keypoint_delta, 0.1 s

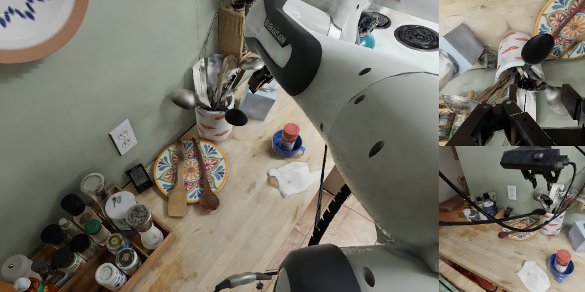R 110 495 569, -28 91 31, -74 0 -67, 54. Camera 866, 0 81 59, 100 0 0

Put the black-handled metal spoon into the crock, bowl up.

done
